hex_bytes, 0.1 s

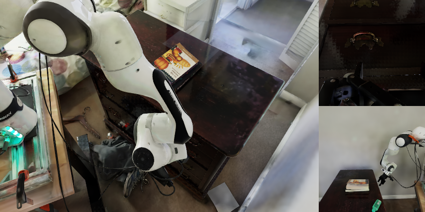R 73 886 388, 35 82 46, -78 -2 63, 88. Camera 771, 0 83 56, 100 0 0

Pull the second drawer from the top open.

82E7DC8567FE7E8803003
